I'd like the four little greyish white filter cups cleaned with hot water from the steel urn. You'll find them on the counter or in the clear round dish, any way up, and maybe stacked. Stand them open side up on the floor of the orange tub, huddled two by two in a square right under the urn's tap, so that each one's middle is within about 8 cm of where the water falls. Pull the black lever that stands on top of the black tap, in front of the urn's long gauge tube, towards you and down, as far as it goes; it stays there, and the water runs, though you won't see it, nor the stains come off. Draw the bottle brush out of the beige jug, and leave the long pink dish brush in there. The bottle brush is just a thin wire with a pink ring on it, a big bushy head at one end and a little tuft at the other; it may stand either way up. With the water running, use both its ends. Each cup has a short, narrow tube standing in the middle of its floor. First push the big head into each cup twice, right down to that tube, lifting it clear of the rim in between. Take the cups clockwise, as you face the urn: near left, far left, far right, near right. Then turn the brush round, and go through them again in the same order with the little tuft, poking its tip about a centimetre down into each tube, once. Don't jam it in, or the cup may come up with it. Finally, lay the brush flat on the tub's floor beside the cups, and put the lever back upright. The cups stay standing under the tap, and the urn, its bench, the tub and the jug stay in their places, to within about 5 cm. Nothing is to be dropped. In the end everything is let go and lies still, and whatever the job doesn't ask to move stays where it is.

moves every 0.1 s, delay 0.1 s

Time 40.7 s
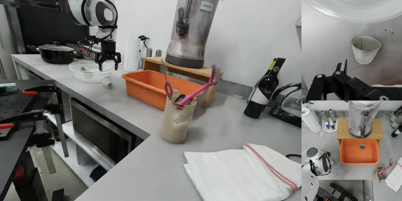C525 R444556440503600499573499568089e408408366

R488503498500502503500
R490503498
R493501499
R497500499
hold
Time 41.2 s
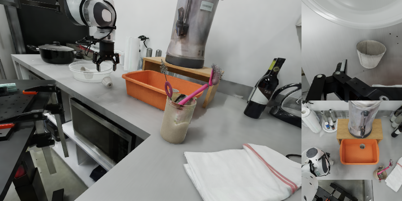C525 R440557439500600499575500566089e408408366

R502499499
R502499499
R502499499
R502499499
R502499499
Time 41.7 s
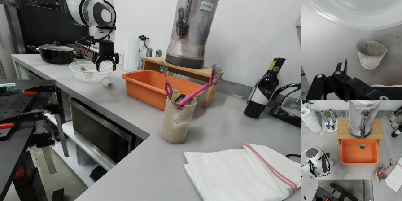C525 R440557440500600500574501567089e408408366

R502499499
R502499499
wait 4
R500511500
R500520501
R500528501500501500500
R499527502
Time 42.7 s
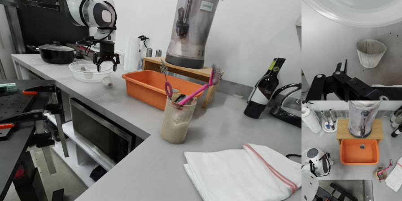C525 R441558439500600500574500567089e408408367

R499528503
R500526504
R502523506
R503521507500502499500
R503520508
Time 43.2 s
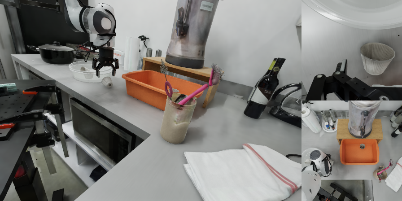C525 R440565438499600500575501567089e410412370

R503519508
R503519507
R503519507
R503517507
R503514507
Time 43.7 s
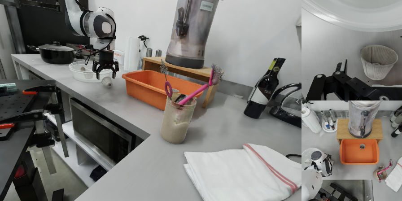C525 R440568438499600501575501566089e412414372

R503512507
R503510506
R503509506
R502509505
R501507504
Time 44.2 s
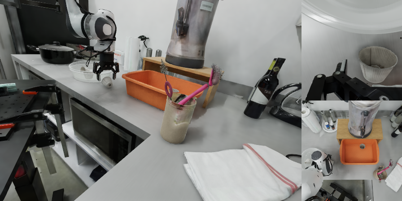C525 R441570439499600500576500566089e413416373

R500504502499500500460
R500501501500500500460
R500498500500500500460
R500497498500500499460
R500497498499500500460
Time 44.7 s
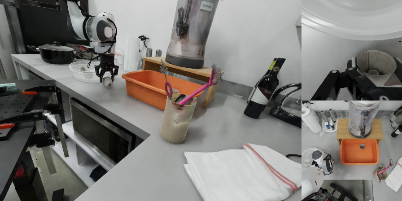C525 R441572440499600500576500565061e414418374

R499498497499500500460
R499497498500500500460
R499497498
R499497498
R499497498
R499498498
R499498498
R499498498
R499498498
R499498498
R498498497
R499499498
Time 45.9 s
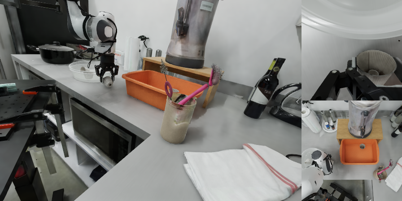C525 R441572440500600500576500565061e414417374

R499500498
hold
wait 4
R500486500
R500471500500498500490
R497463494498491502490
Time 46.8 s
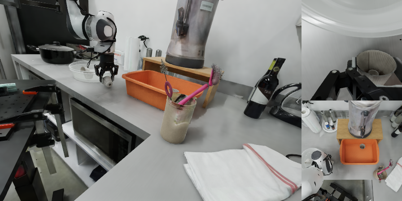C525 R441571440500600500576500565061e413416373

R494460486497483504490
R492463480496477505490
R491468476496475506490
R490472476496474506490
R489474478496473506490
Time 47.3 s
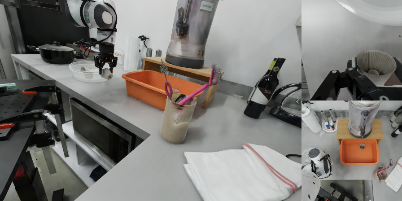C525 R440558435497600496559505580061e409408365

R490476481497472506490
R491478483497472505490
R492480485498472505490
R492483486499473504490
R493486488501473503490
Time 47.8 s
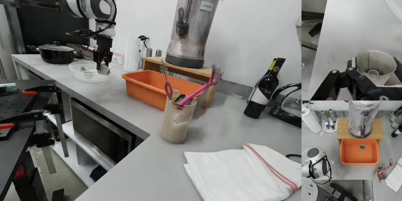C525 R437551428494599490528511595061e405403359

R494488490502472503490
R494490491502472502490
R495492493503472502490
R496493495504473501490
R497493496505472501490
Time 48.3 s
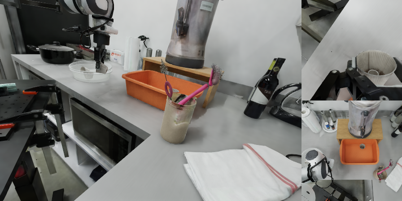C525 R435549424495599489493511599061e402401355

R498494497505472501490
R498494497505472501490
R498494498506472500490
R499494499506472500490
R499494499506472500490
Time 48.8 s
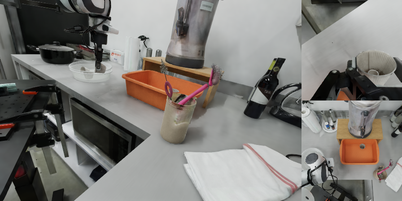C525 R434548421496600491459507591061e400399353

R499495499505472500490
R500497501505472500490
R500499503505472500490
R501502506505472500490
R502504508505472500490
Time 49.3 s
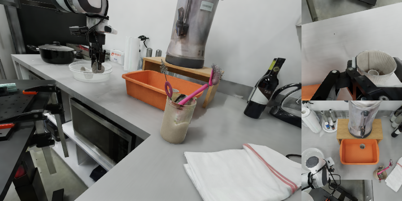C525 R433549419497600494430502572061e399398351

R503508510504471499490
R504512513504471500490
R503517516504471501490
R504520517504471502490
R506522519505471502490
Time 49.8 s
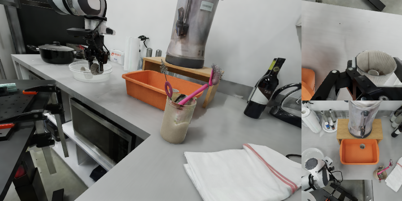C525 R433551418501600494410503543061e402399351

R507523521505471502490
R508523523505471502490
R507522524504471502490
R507523525504471502490
R506524526504471502490
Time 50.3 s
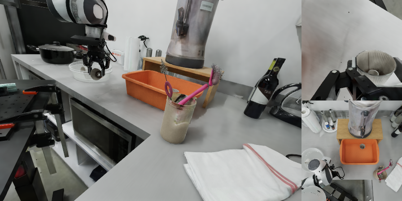C525 R433557419501600496400502509061e410404352

R506525524504478502490
R505524521503486502490
R505522519503492501490
R505519518503495501490
R505517517503496500490
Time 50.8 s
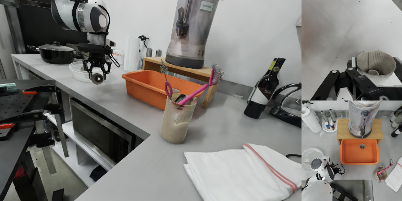C525 R434564421500600497401500489061e416409355

R505516516503497500490
R505515516503497500490
R505515516503498500490
R504513516503499500490
R504510516
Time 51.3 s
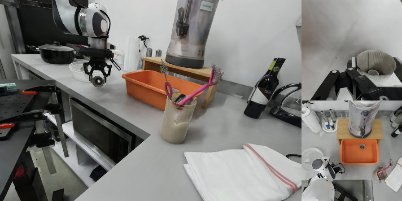C525 R434568422500600498401500485061e419411357

R504508515
R504506515
R504506514
R504506514
R503506512
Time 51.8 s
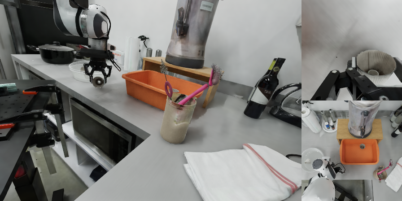C525 R434569423501600499401500485061e420412358

R502506509
R501504505
R500501502
hold
R500497499
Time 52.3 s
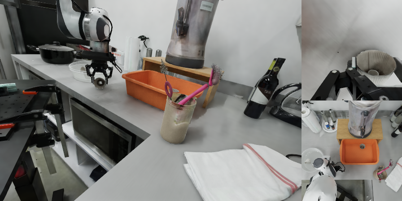C525 R435571426500600500401500485061e422415359

R500497498
R500497498
R500497498
R500497498
R500497498
R500497498
R500497498
R500497498
R499498498
R499498498
R498499497
R498500497
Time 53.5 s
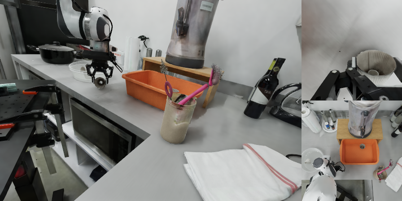C525 R436570426500600501401501485061e422415359

R498500498
hold
hold
hold
hold
R500500500500500500521
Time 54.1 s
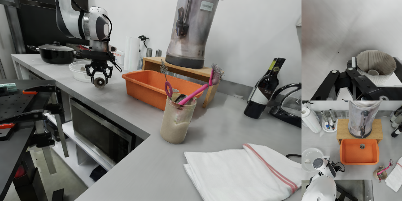C525 R435570425500600500401500485061e421414358

R500500500500500500521
R500500500500500500521
R500500500500500500518
hold
hold
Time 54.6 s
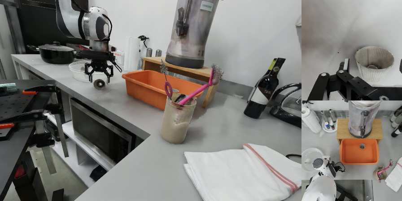C525 R435570425500600500401500485082e421414358

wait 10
R500485500
R500470501
R499456499499500501500
R500448494498500501500
R499457487496507504506
R497470481494514507506
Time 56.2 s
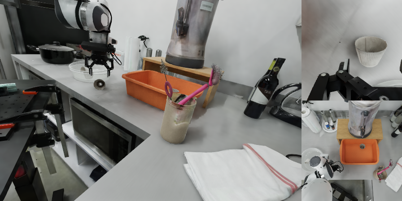C525 R435559428500600501401500487082e416409354

R494487480493519510506
R492498482494521513500
R491504486495523514500
R491505488495525515500
R490506491495525515500
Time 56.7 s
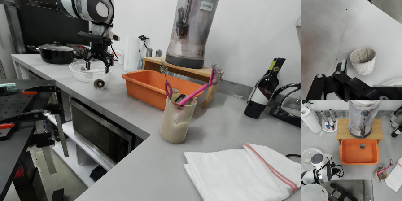C525 R433554420490599493401491512089e411404350

R489506494496526516500
R490506498497526516500
R490506501498526516500
R492504505499526516500
R493503509500527516500
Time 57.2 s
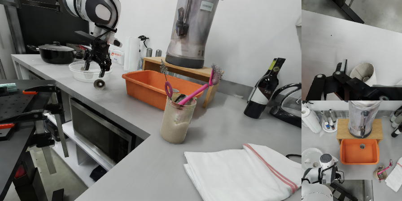C525 R430556414474596492412480543089e413405348

R494500514502527516500
R496499518504528516500
R497496522506528515500
R499495525507528515500
R500494528508528514500
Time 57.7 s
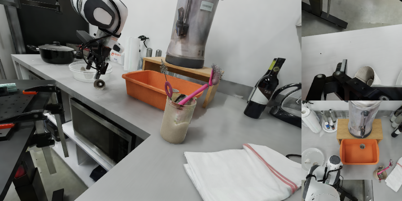C525 R428556413462592501432471567089e417406344

R501494530509528512500
R501494531510528511500
R500494530510528511500
R499494527510528511500
R500493527510529511500
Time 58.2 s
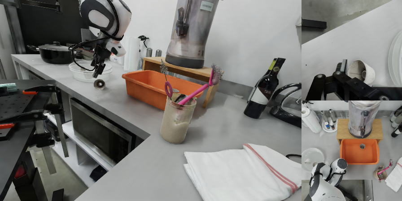C525 R428553420454586523465459584089e420408339

R501493526510529511500
R502492527510529511500
R502491527510529510500
R503490528510529510500
R503490526510529511500
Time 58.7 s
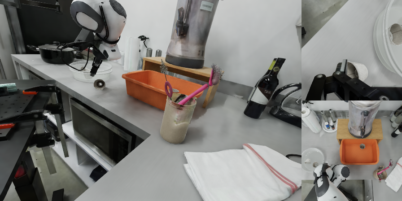C525 R427552426458579544499451587089e424411331

R504490525510529511500
R505491523509529512500
R506491521508529513500
R508493517507529514500
R509493514505529515500
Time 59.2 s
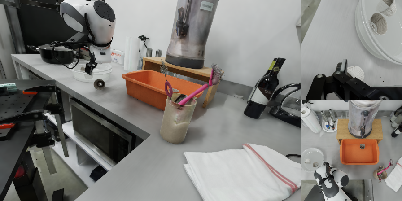C525 R427551430467573560533450580089e431419321

R510495510504528516500
R511496507502527517500
R511497504501527518500
R512498502500527518500
R512498501500526518500
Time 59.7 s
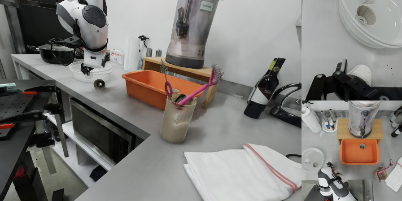C525 R429553429475570567564460566089e437430312

R511498501500526518500
R511498500500526518500
R511498500500526518500
R511498501500525517500
R510497502501523516500
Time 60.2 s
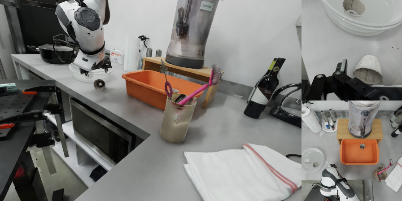C525 R432556425481570569587479545089e439439306

R509496504502520514500
R509496504502519513500
R509496504501518513500
R509496503501518513500e500533481
R509494505502514510500
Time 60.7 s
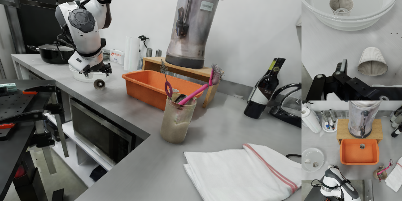C525 R433559422486571569596494526089e441449300

R508493506503510506500
R508492508503506504500
R507491508504505502500e499513492
R507491508504504502500
R507491508504503501500
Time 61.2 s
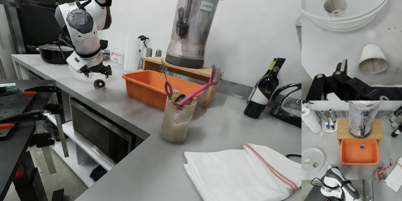C525 R434559422487570570598500518089e441453298

R504492507503502501500
R503494505503501501500
R502497504e500510495
R501499502e501509497
hold
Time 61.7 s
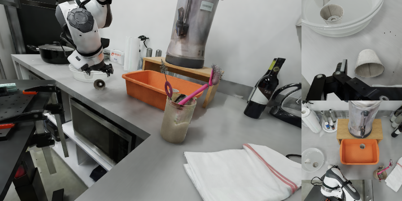C525 R435557424488568572599501515089e440454296

R501502501
R501502500
R501502500
hold
hold
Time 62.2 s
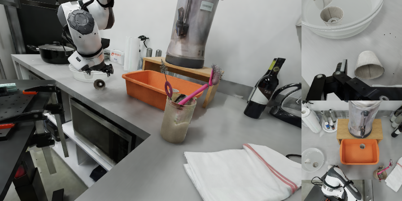C525 R435557424488567573599501515089e440456295

hold
hold
hold
R498512502
R498521504499498499500
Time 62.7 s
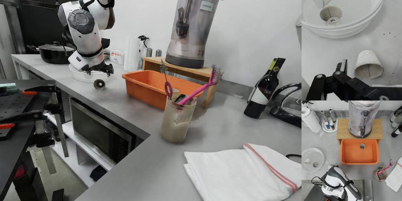C525 R436557424488568573599501515089e440456296

R498527506
R499524507
R500523507e507515509
R501520507501499500500e505511508
R500518505
